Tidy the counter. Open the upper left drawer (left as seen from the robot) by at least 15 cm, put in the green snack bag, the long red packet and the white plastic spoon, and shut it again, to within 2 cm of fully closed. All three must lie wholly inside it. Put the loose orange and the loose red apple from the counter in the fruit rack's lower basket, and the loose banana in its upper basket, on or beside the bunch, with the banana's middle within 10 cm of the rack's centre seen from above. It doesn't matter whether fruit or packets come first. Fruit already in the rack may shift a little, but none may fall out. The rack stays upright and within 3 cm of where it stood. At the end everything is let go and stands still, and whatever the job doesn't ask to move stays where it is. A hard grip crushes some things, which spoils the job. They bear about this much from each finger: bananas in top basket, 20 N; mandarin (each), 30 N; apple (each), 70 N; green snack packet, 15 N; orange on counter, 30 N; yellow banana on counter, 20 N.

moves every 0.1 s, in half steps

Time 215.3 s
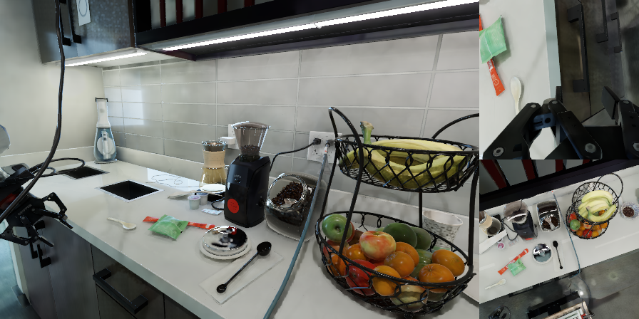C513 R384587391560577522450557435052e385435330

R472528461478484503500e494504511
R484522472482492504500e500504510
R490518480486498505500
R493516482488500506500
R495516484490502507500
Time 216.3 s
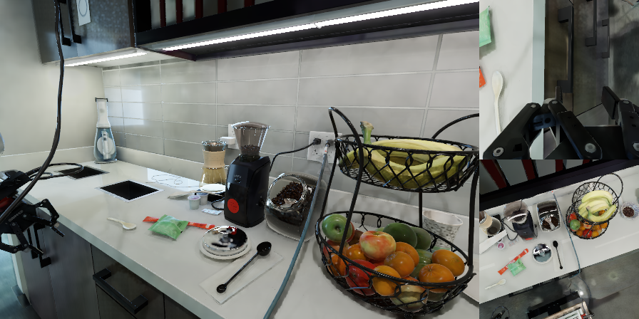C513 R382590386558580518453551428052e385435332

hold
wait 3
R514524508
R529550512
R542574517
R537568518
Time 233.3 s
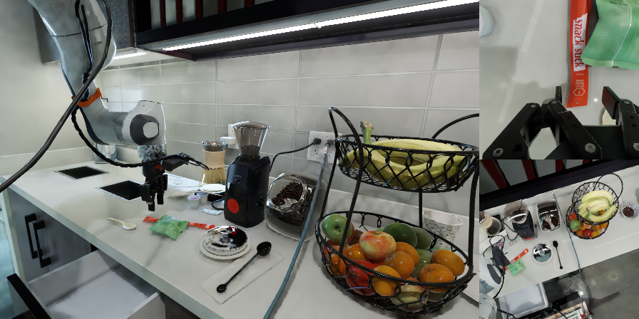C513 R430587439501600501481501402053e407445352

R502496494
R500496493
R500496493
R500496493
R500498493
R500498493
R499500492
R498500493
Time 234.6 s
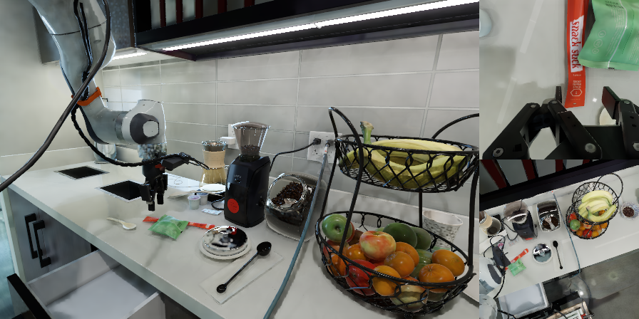C513 R431586438501600500481500402053e407444352

hold
R493530502
R489560504
R491568505
R496574512
R499572517
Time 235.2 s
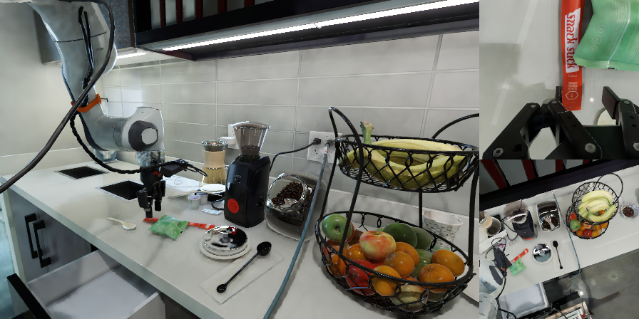C513 R429593436500600498482498402053e408446355

R501554518
R503536520
R503524522
R505516524
R505516524506500499460
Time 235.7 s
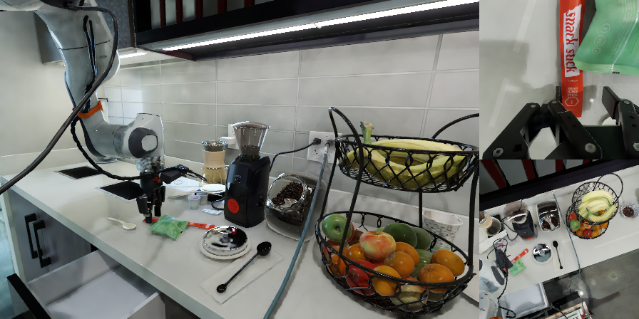C513 R429596436500600498482498402051e408448357

R505516524506500499460
R503516520503500500460
R503514515503500500460
R501510511500500500469
R501506506500502500478
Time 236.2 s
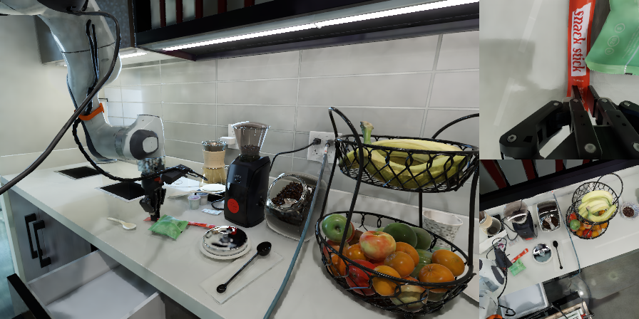C513 R429597439501600501482501402009e409449359

R501506508500502500486
R502506514
R503496522
R504488528
R503486520
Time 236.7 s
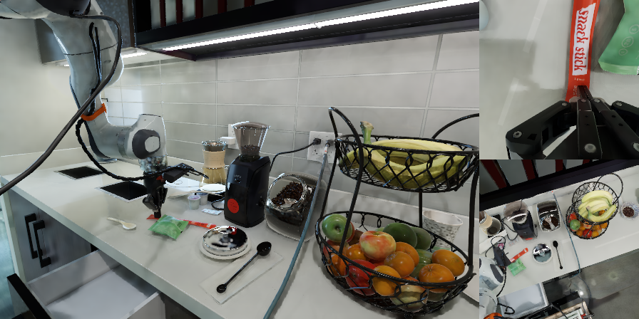C513 R430597443501600502482503402000e409450360

R500484510
R497458500
R496430495
R496404492
R494384488
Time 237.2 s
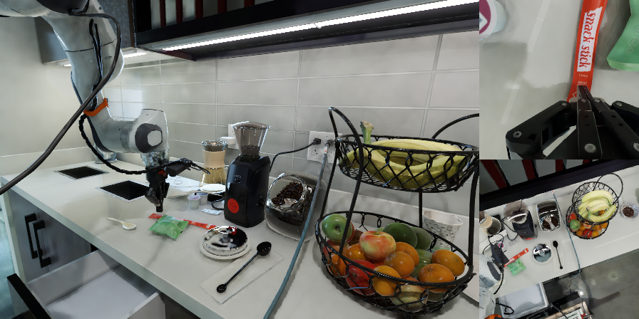C513 R431591445501600502482502402000e409449358

R493402482
R493430480
R491458475
R491478475
R490484474493500502500
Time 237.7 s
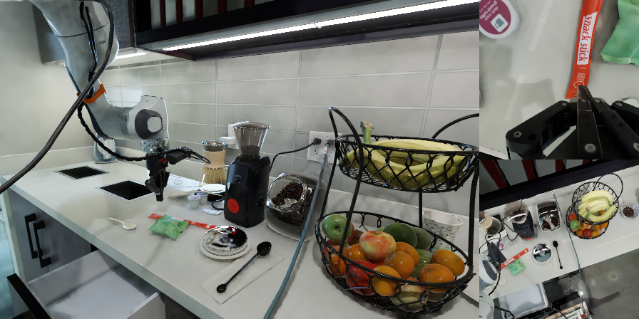C513 R431583446501600502482502402000e407446354

R491484475
R493482480
R495482486
R496486489
R496492492
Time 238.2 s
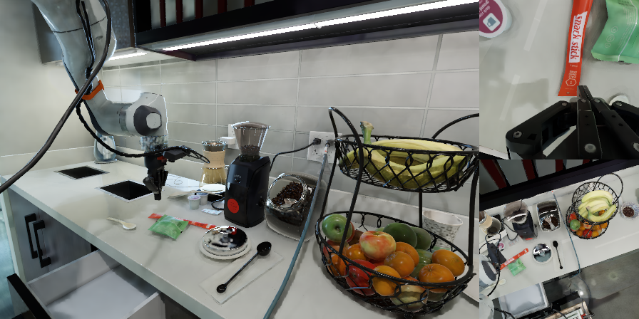C513 R430581443501600500482500402000e407444352

R496500495
hold
R499504502
R499504504
R501502506
R501502506
R501502506
R501502506
R501502506
R501502506
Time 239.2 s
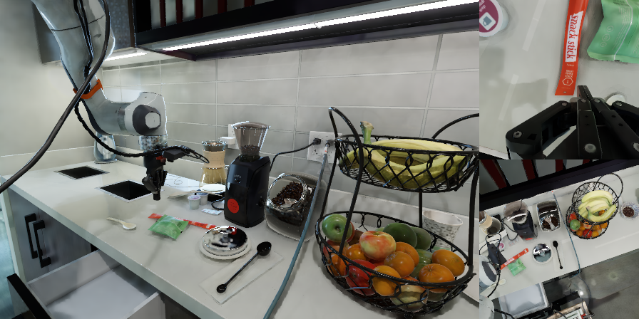C513 R430580442500600499482499402000e407444351

R501502506503502500540
R501502506503502500540
R501502506503500500540
R501502506501500498540
R500504503500500500537
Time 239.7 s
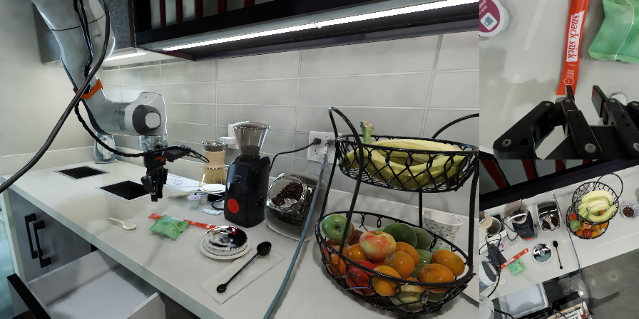C513 R430580443500600500482500402033e407444351

R500504503500500500528
R500504503500500500520
R500504503500500500511
hold
hold
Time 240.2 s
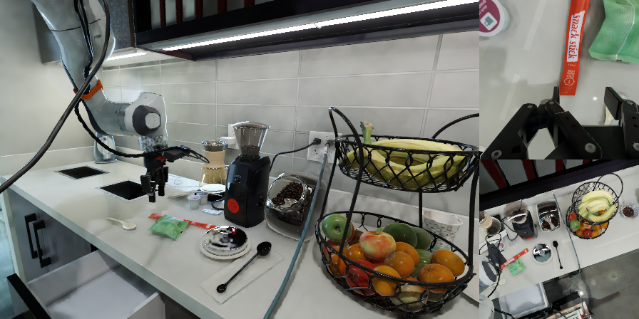C513 R430581443500600500482500402057e407444351

hold
hold
hold
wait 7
R507508500500506500495
R510514503500512500495
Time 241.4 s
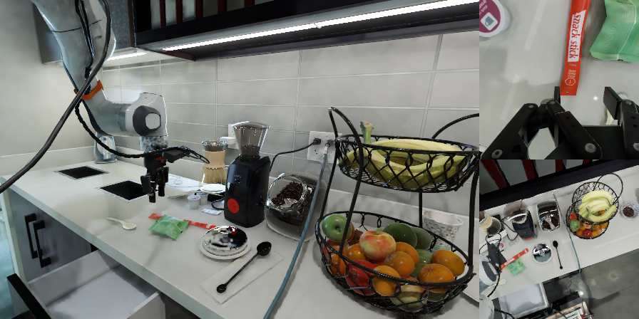C513 R430581443500600500480500402054e407444352

R515520504500514500500
R518522506500514500500
R518520506501512498500
R517518508501512498500
R515518507501512498500
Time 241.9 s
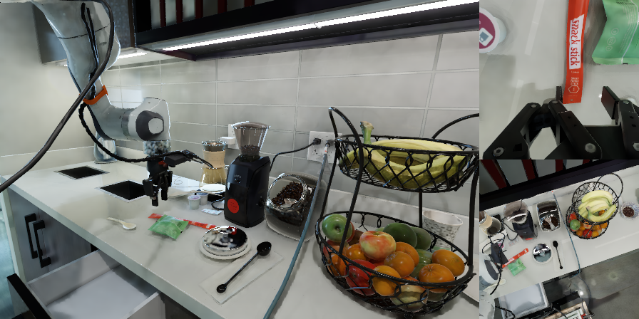C513 R432585444500600500472500404051e408446354

R514514505501510498500
R510510503500506500500
R508506503
R506502502
R506500502
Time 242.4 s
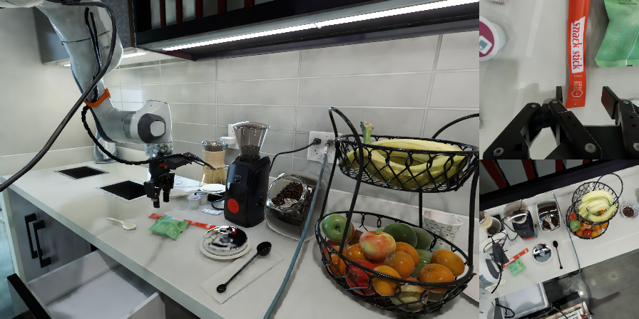C513 R433586444500600500469500405051e408447356

R504498501
R506498499
R504500498
hold
hold
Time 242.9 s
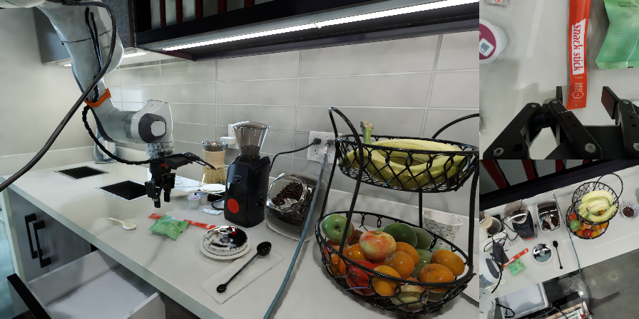C513 R434586445500600500469500405051e409448356

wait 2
R498530499
R498560499
R500570500
R500572500
R500562503
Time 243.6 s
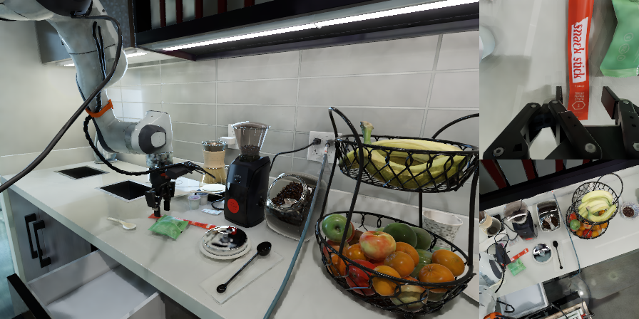C513 R434596443500600499469499405051e409451360

R501536506
R501516508
R501502508
R501496508
R501496506503500500460
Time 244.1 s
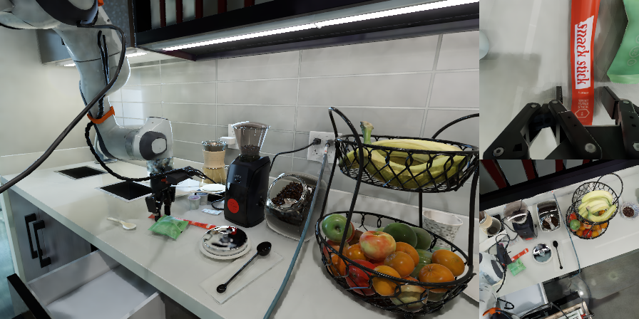C513 R434599444500600499469499405050e410453363

R500498503503500500460
R500500500501500498460
R498500499500500500460
R498500496500500500469
R498500496500500500471
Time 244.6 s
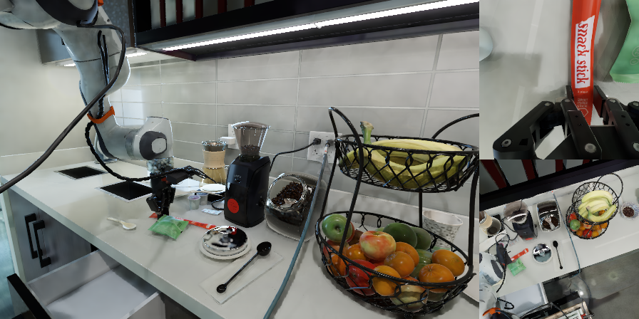C513 R434599445501600500469500405029e410453362

R498488496500500500471
R498476496500500500471
R498448496
R498418496
R498396493
R498382486
R496410482
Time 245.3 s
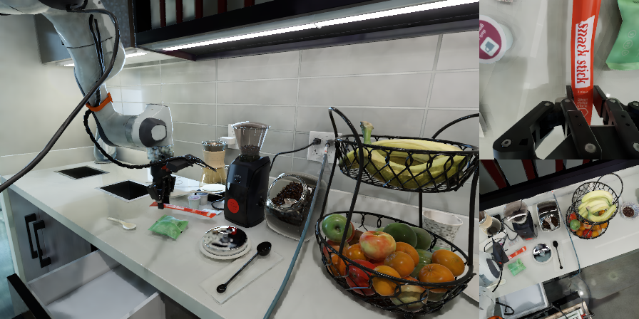C513 R434587447501600502469502405029e409449358

R496440479
R495472476
R497490475
R497494475
R497492478
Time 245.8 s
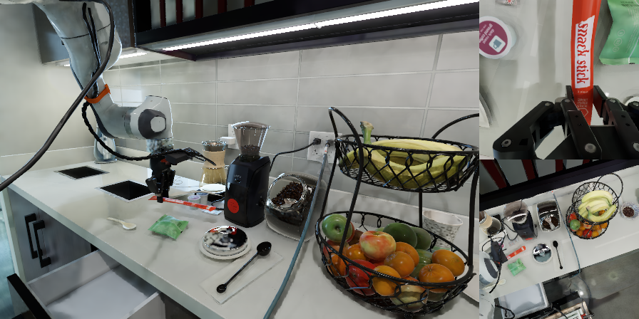C513 R434583446500600501469502405029e408446354

R499490482
R500488487
R500490493
R501494496
hold
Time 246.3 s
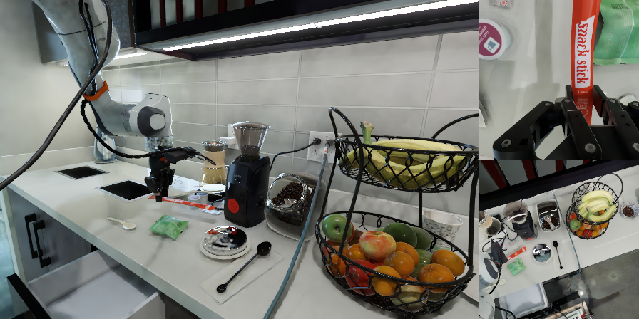C513 R434581444500600500469500405029e407445353

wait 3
R502502504
R502502504
R502502504
R502502504
R502502504
R502502504
R482504481498504499490
R462506458497506500490
R446506439496508502490
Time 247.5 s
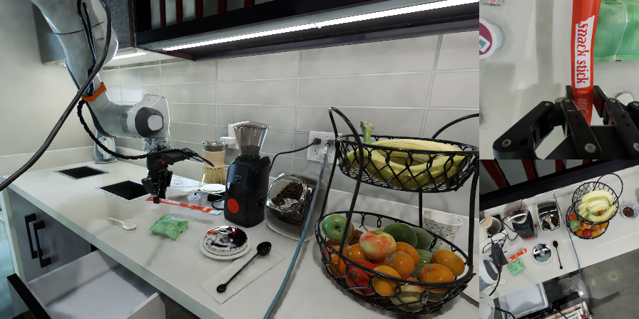C513 R431583442500600498467498406029e407445352

R439502425499510502490
R435496420499512502490
R438492420502512501490
R437492418502512501490
R435492420502512501490
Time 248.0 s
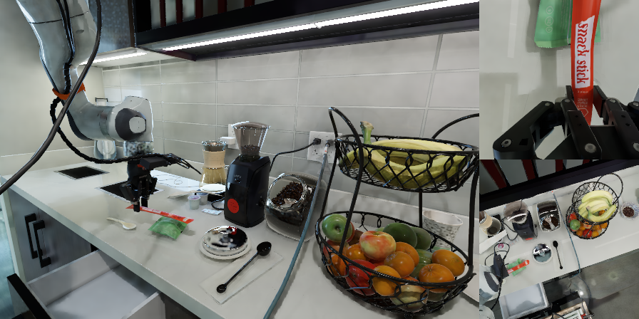C513 R420584428499600494460494408029e403440346

R436494423502512501490
R433494423503512502490
R433494423503512502490
R435494424503512502490
R433494423503514502490
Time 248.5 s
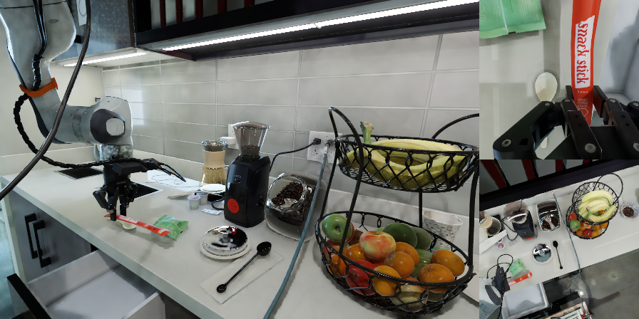C513 R408585414499600491454491411029e400437338

R430494424502514504490
R432494425504514505490
R434500429505514504490
R437508431505514504490
R446524439506512502490
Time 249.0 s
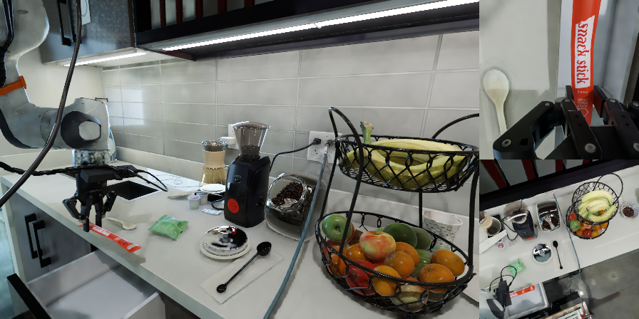C513 R397587400497599489448489415029e397434331

R455538447509510502490
R468538466509508502490
R480534480507506500490
R484552488508504499490
R483572489510502500490
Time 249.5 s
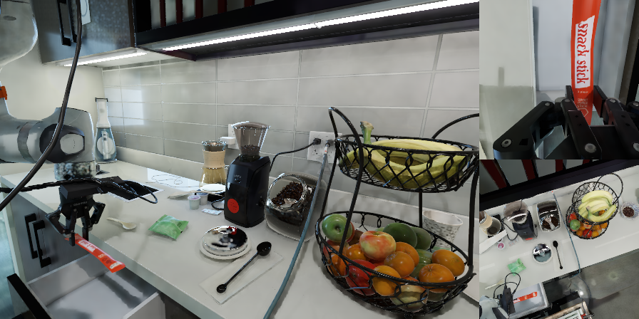C513 R392594394498600493446493416029e395435333

R483584487508502499490
R482596481507502498490
R482600481508500496490
R487594485508500496490
R490598487507500498490
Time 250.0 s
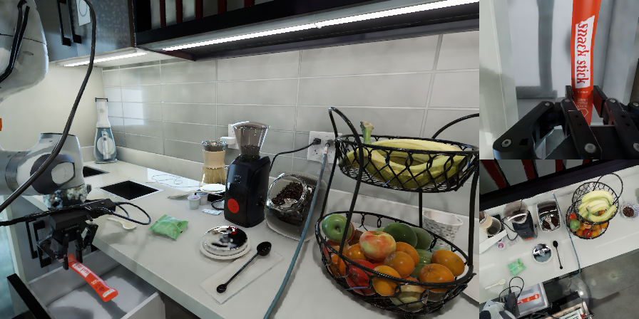C513 R389609390500600497446497416029e394442349

R493602492507500498490
R497596498507502498490
R499600504
R501602511
R502606517
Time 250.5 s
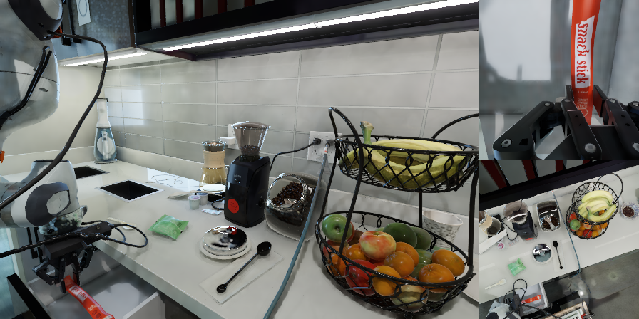C513 R388624387500600499446500416029e390455366

R502610517
R503592515
R502572514
R502554514
R502542514
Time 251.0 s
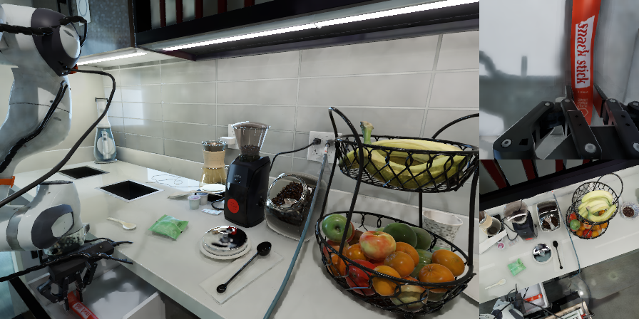C513 R388637387501600499446499416029e389468377

R502528514
R503518512
R503512512
R501508511
R503508510503502500514
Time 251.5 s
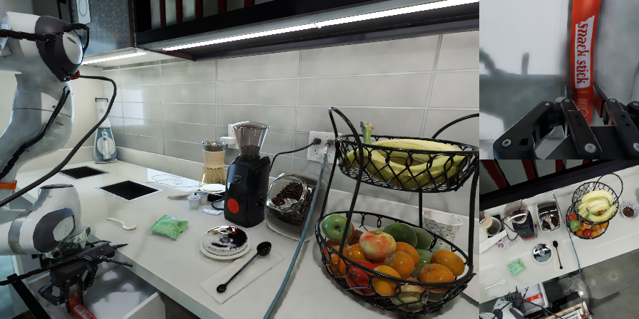C513 R388639388501600499446499416029e389471378

R503508510503502500514
R502508507503502500514
R504506505503502500508
R503464502
R502422501
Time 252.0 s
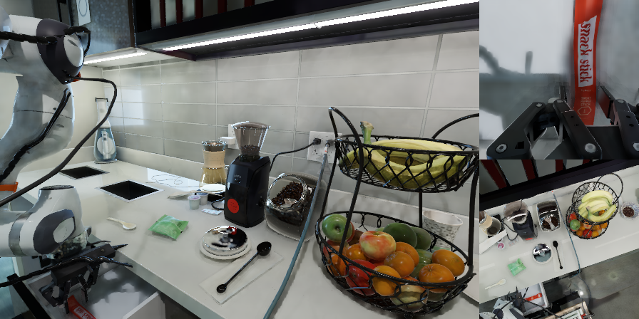C513 R388640389501600501445501417043e389470378

R500382500
R499350492
R501330486493498502500
R503324482490498503500
R509322485488496506500
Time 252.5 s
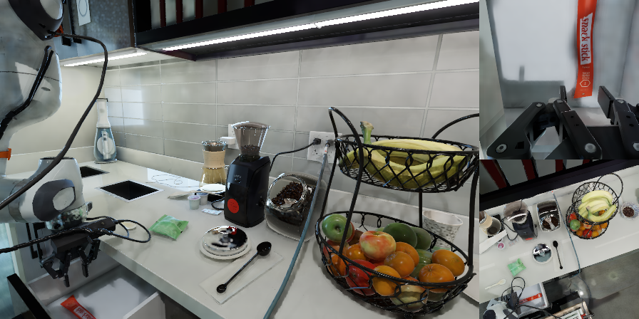C513 R388619393500600500444500417043e391452362

R513324487487496507500
R519328489484496508500
R525332491484496508500
R517376485489494504500
R508418483495494504500
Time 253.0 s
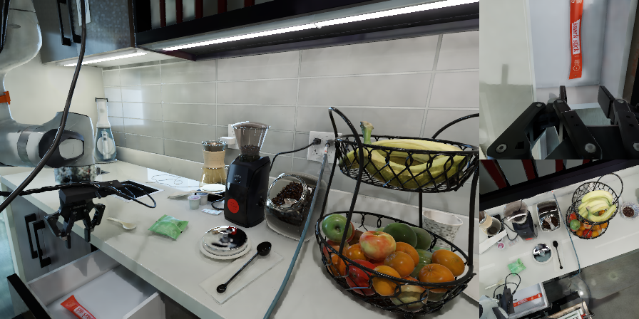C513 R391594396496600493443492418043e396435335

R501458478496494502500
R499482472494494501500
R502492471494496501500
R502492474494496501500
R502490481
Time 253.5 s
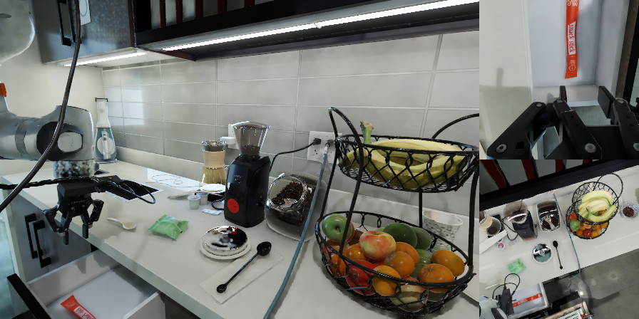C513 R390592394495600491444490417043e395434330

R501488488
R502488494
R500492497
hold
hold
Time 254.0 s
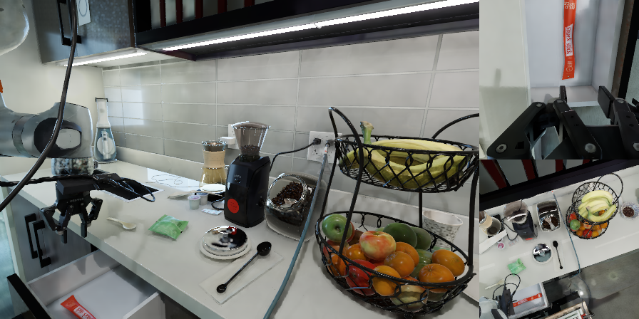C513 R391590393495599491445490417043e395433327

hold
R500504503
R500504503
R500504503
R500504503
R500504503
R500504503
R500504503
R501502521502498501500e503504515
R506498568504496501500e507510540
R518494630508494499500e512522573
R537494685512490497500e517534606
R555500711510488493500e518546627
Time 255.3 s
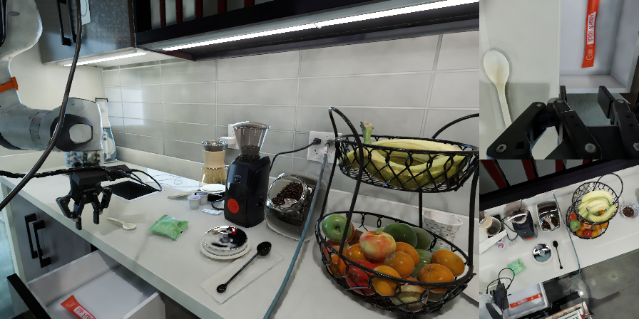C513 R393586409496600498447496415043e396435332

R563510697507488490500e516552631
R554520653503488490500e510548611
R534524594500490490500e505538579
R515522549498492493500
R506514522496494495500
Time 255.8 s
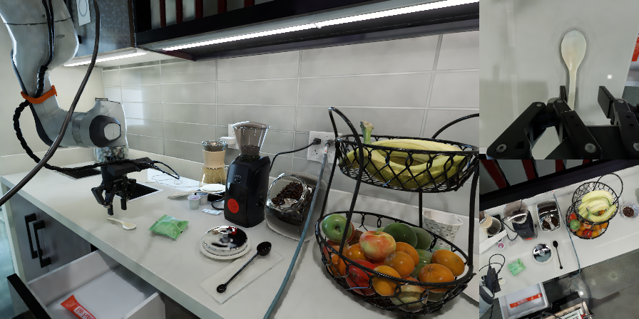C513 R401588431498600501450500413043e398441347

R503506512496496495500
R504502508498496496500
R504502508499496494500
R502504507
R502504504
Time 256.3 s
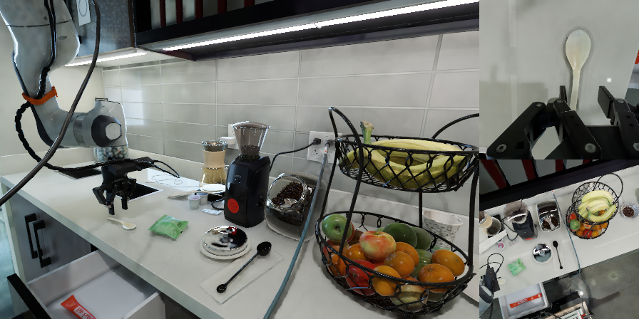C513 R401588432500600501452501412043e398441348

R500504503
hold
hold
hold
hold
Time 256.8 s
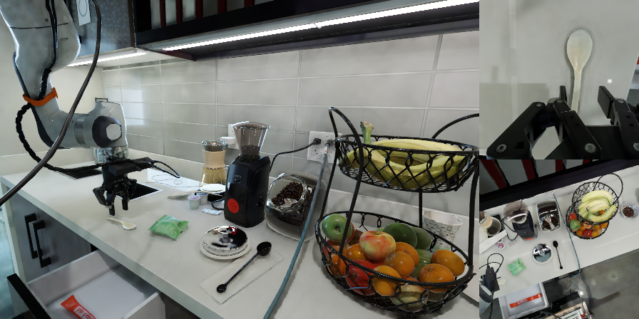C513 R401588432501600500452501412043e398442349

hold
R500528500500500500493
R502558501500500500493
R500570503500500500495
R501572508
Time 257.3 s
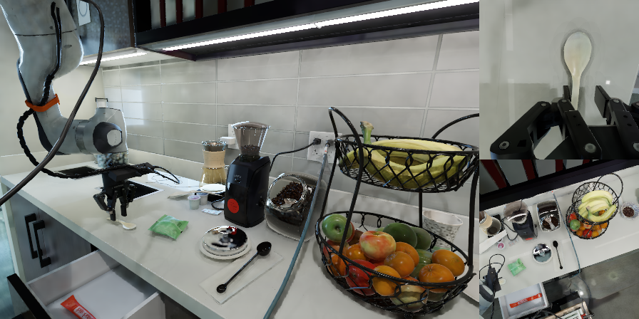C513 R401594431501600498451499413035e398444352

R500550513
R500528513
R500510513
R500500513507500500500
R500502510506500499464
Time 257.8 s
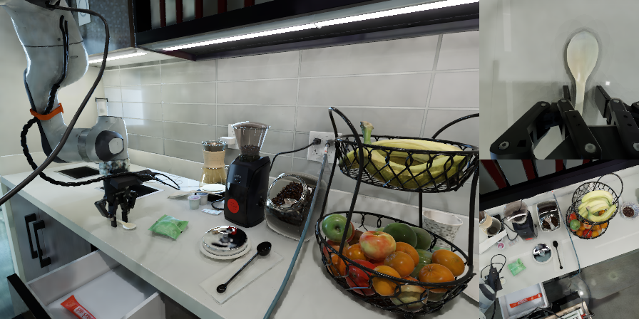C513 R401599432501600498451499413035e398446356

R500502507504500501464
R499504504504500501467
R500504503503500500476
R500502500502500501485
R500502497500500500492
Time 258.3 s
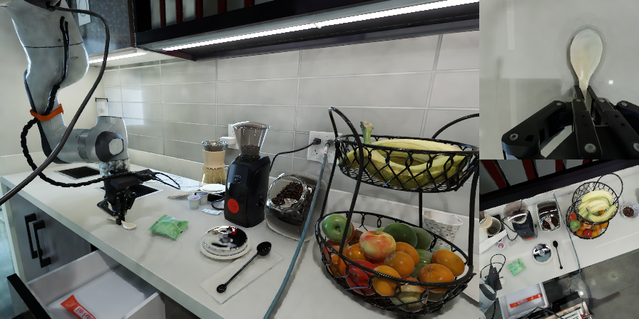C513 R401599433501600500451500413009e398446356

R501490496500500500492
R501478496500500500492
R501440496
R501402496
R500406493
R500424487
R499452482
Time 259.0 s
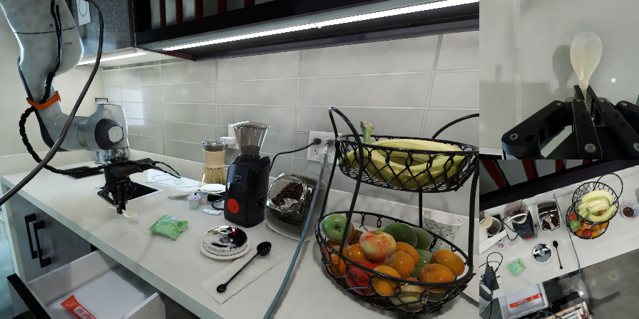C513 R402589435501600502451502413009e398443351

R498474476
R499486479
R498492486
R498496493
hold
